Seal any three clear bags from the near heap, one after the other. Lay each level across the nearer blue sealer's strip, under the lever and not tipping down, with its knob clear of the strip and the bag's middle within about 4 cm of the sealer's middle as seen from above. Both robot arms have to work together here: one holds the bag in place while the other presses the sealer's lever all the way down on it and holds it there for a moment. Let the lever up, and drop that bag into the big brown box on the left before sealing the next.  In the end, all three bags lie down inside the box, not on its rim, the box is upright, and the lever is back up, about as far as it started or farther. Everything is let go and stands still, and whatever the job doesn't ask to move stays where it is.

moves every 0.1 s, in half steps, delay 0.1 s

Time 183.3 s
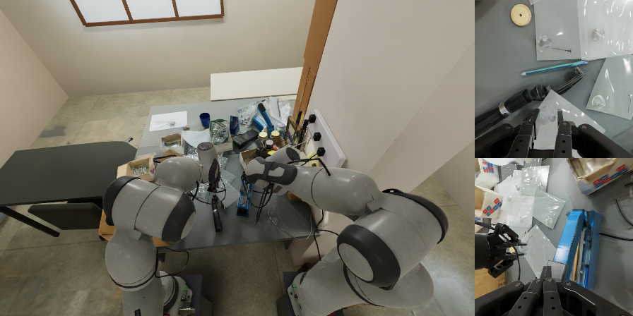C551 R504719387454585524587549494000e570604280 L463749396501600500528500596026e443613303

L531496477499462502490
L536498483501462503490
L539498486502462501490
L542500489500466500490
L539500492500470500490
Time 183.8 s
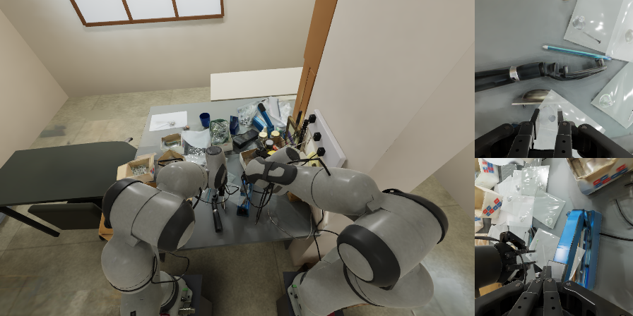C551 R504719387454585524587549494000e570604280 L473749390501600500493500600026e444612299

L533500497500478500490
L529504497500490500490
L521506501
L518506502500496500490
L516504502
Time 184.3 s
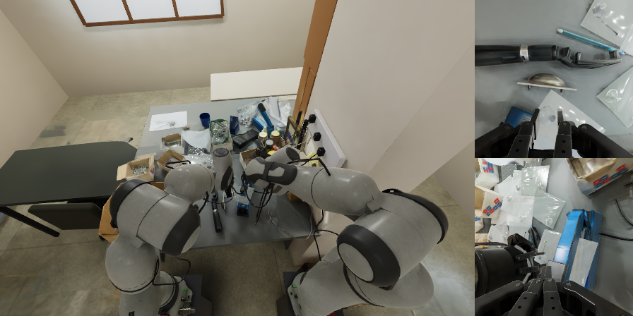C551 R504719387454585524587549494000e570604280 L480750388501600500480500598026e448614298

L515504501
L515504501
L516504502
L514504503500496500490
L508502503
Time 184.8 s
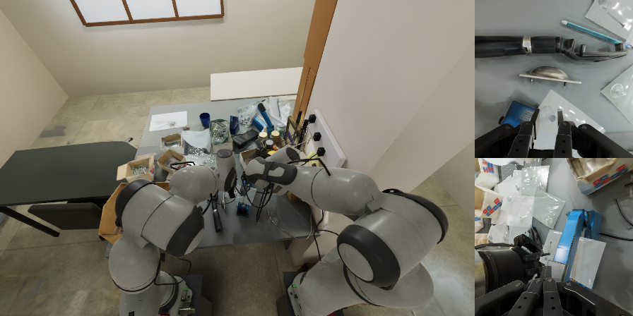C551 R504719387454585524587549494000e570604280 L484751388501600500479500598026e450615298

L503500503
L503498503
hold
hold
hold
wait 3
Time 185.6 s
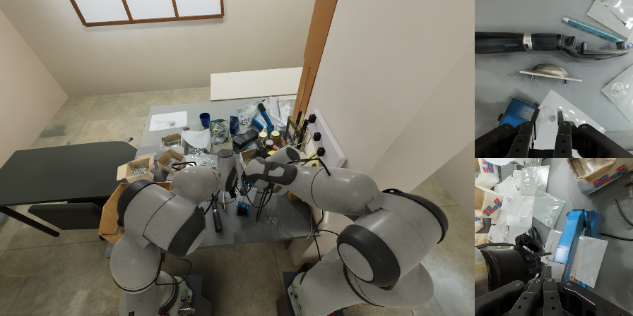C551 R504719387454585524587549494000e570604280 L485751388501600500478500597026e451615298

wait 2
R498516487
R495532473
R493550466
R493554470
R497538484
R499530491
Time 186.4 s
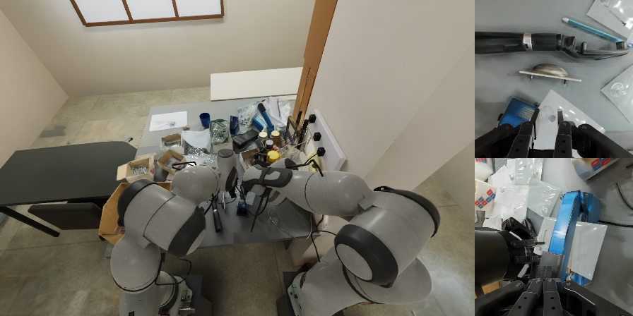C551 R502729380454585523587549494000e568604282 L485751388501600500478500597026e451615298

R498530493
R498538489
R498532493
R499516497
R501516498
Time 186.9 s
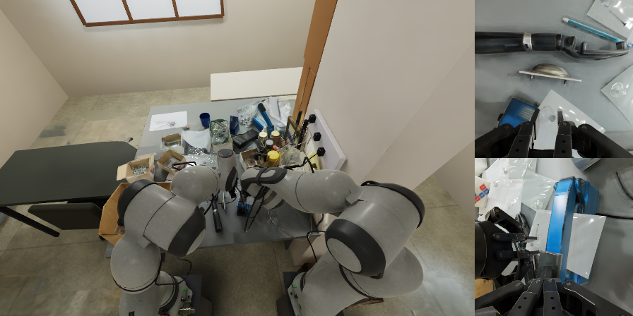C551 R502736378453585524587549494000e565605286 L485751388501600500478500597026e451615298

R501518498
R501520498
R500518500
R500518500
R500518500
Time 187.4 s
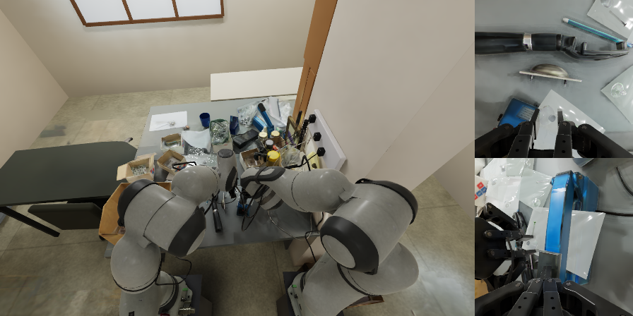C551 R502739377453585524587549494000e563605288 L485751388501600500478500597026e451615298

R501514498
R503514497
R503514497
R503514497
R503514497
R503514497
R503514497
R503514497
R503514497
R503514497
R503514497
R503514497
R503514497
R503514497
R503514497
R503514497
R503514497
R503514497
R503514497
R503514497
R503514497
R503488503
R506464508
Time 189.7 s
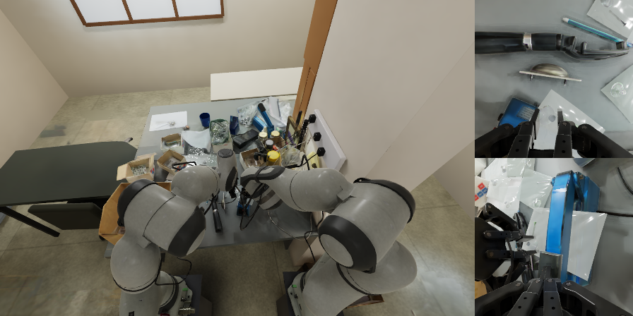C551 R501739377453585524587550494000e563605287 L485751388501600500478500597026e451615298

R508438520
R509436522
R507452522
R505454529 L475494500
R506450538 L449488499
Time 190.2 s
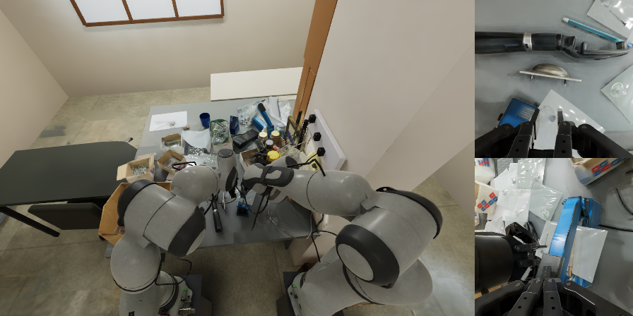C551 R503725383453585524587549494000e570604281 L484751388501600500478500597026e450615298

R507464528 L456490499
R514478503 L455492497
R522482485 L446498496
R527470482 L428492494
R529468483 L430484495
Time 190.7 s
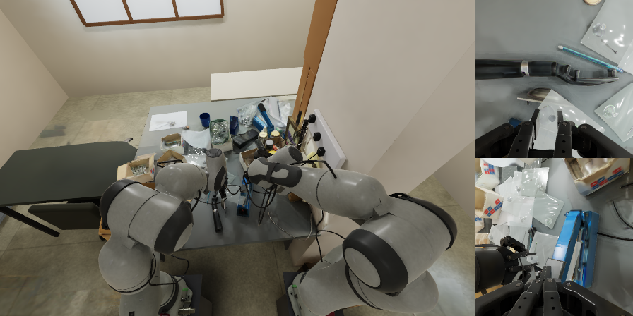C551 R506716386453585524587549494000e573604276 L470749387501600500477500597026e441611298

R527474484500500500540 L439474493
R526474486500500500540 L441466492
R527472484498500499540 L447454488
R527472484498500499540 L450448487
R527472484500500500540 L451448487
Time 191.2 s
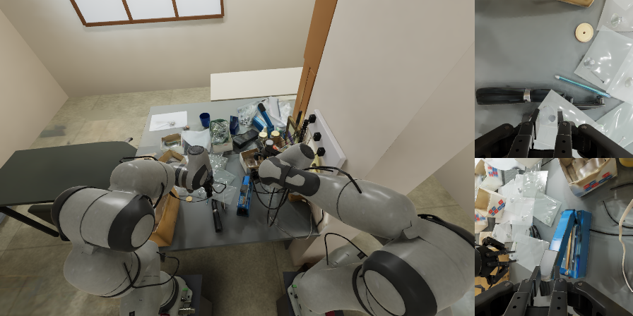C551 R513708382453585524587550494027e579605266 L455741385502600500478500598026e420606294

R527474484501500498540 L451450487
R516486491499500497540 L454450486
R505496498498500499538 L454448486
R499504502500498500529 L451446487
R499502502500500500519 L450448487
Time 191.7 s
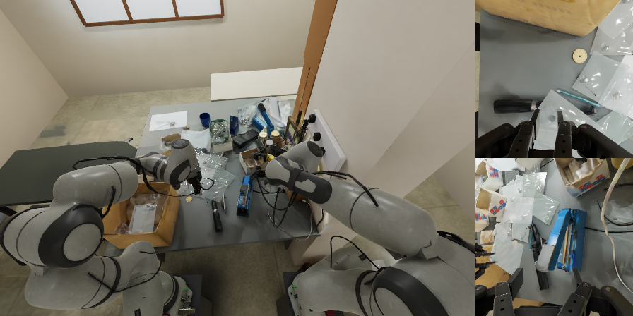C551 R518704380453585523587549494073e581607259 L443727382502600500478501598026e396607285

R499500502500500500510 L451448487
L451448487
L450452487
L443454487
L439464485
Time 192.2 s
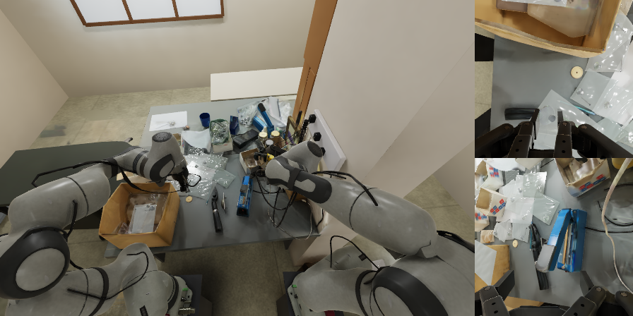C551 R518704380453585523587549494088e581607259 L430715378502600500478500597026e384611273

L436468484
L433480481
L433488481
L431496480
L430498482
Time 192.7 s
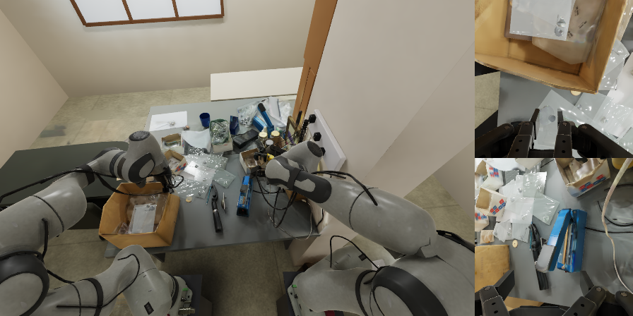C551 R518704380453585523587549494088e581606260 L413709373502600500478501597026e378615261

L430498482
L432498483
L430498482
L430500482
L430500482
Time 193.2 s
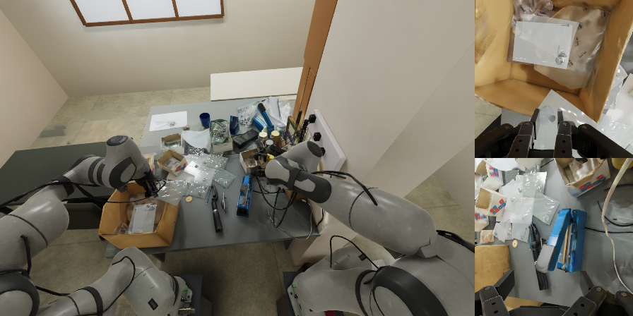C551 R518704380453585523587549494088e581606260 L395709368502600500478500597026e376619252

L431498480
L430496482
L428496481
L430498482
L430498482
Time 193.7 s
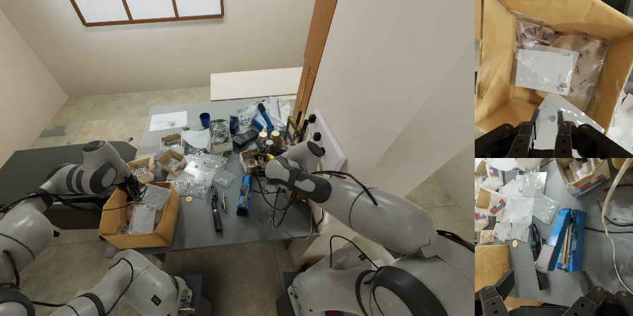C551 R518704380453585523587549494088e581606260 L378709363502600500478500597026e376621245

L430502482
L430506482
L444530485
L456548491
L477560498
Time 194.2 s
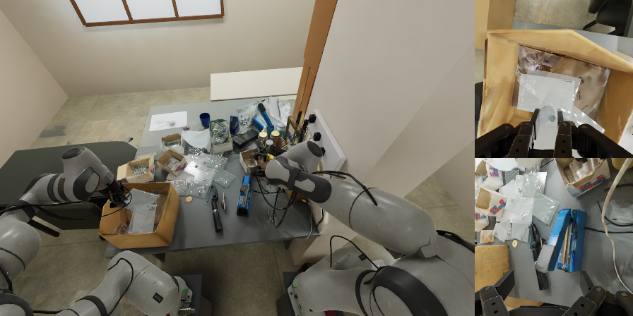C551 R518704380453585523587549494088e581606260 L362713359502600500478500597026e377622243

L489552502
L495540502
L493532502
L493526502
L495522502
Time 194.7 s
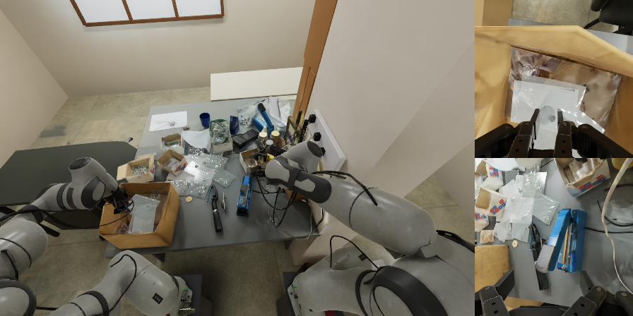C551 R518704380453585523587549494088e581606260 L361725358502600500478500598026e377621246

L495518502
L493514502
L493512502
L494514500
L496512501
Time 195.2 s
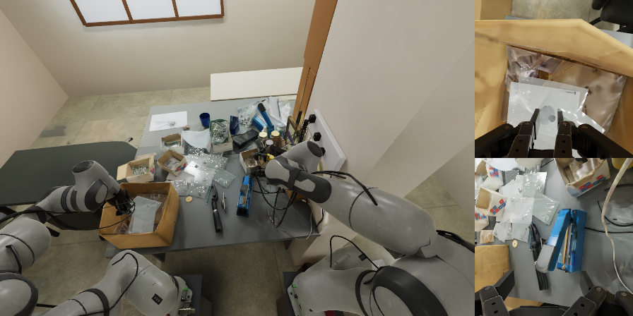C551 R518704380453585523587549494088e581606260 L361730358502600500478500598026e377620248

L495504502501500503520
L493498502501500503520
L494496500499498502520
L494494500499498502512
L494494500
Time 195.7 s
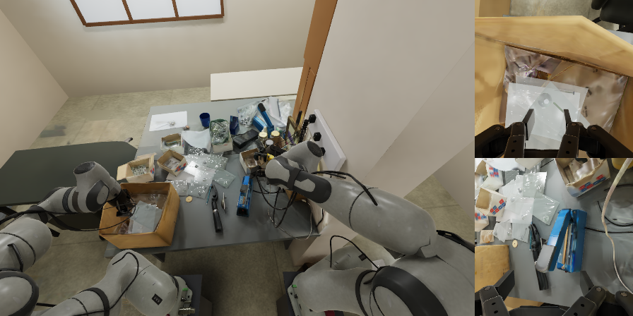C551 R518704380453585523587549494088e581606260 L361731359502600501478500598044e377620249

L496496499
hold
hold
hold
L498458499
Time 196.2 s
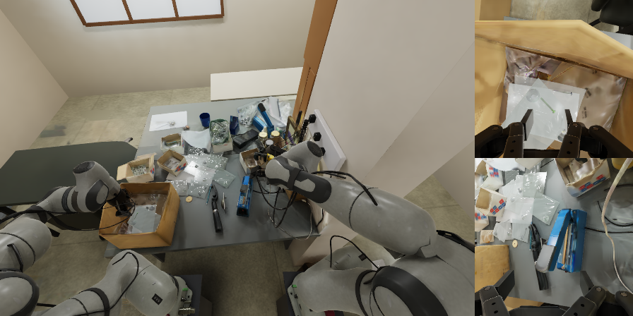C551 R518704380453585523587549494088e581606260 L360730359501600500478500597046e377620248

L500416500
L499390497500500500540
L499398496498502499540
L503404499499502497538
L502400501501500498529
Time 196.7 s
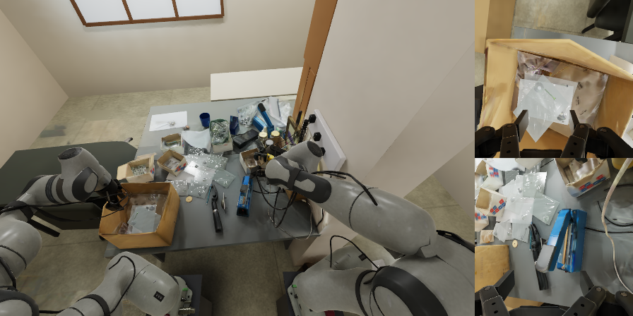C551 R518704380453585523587549494088e581606260 L360709359500600500478500598063e380621243

L499440497500500500519
L499486496500500500509
L504510499
L501504503
hold
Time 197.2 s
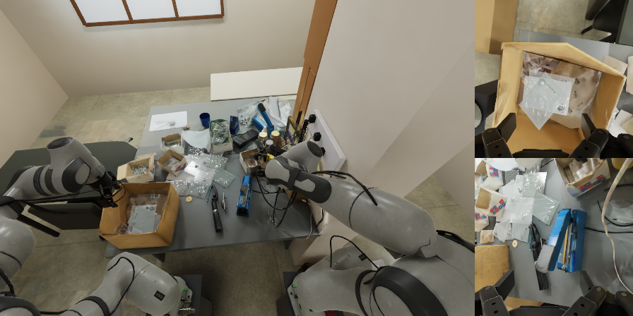C551 R518704380453585523587549494088e581606260 L360699358501600500478500598087e381620241

hold
hold
hold
hold
hold
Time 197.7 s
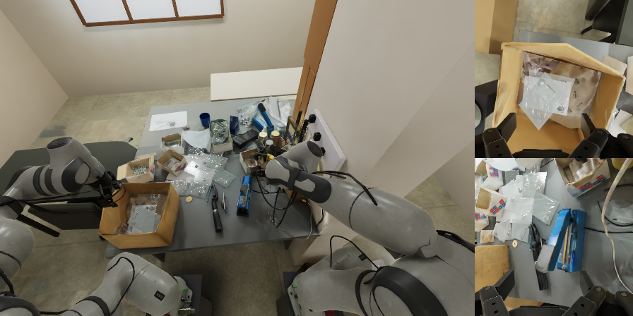C551 R518704380453585523587549494088e581606260 L360699359501600500478500597087e381620241

hold
hold
hold
hold
hold
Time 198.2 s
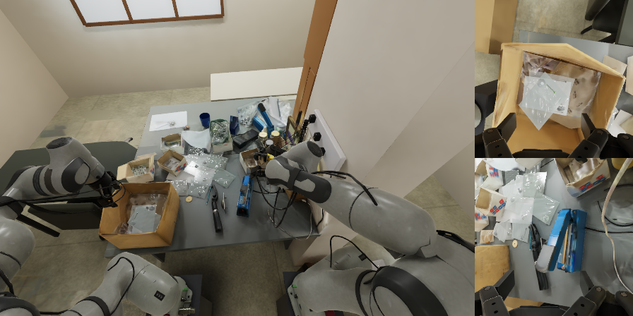C551 R518704380453585523587549494088e581606260 L360699359501600500478500597087e381620241

hold
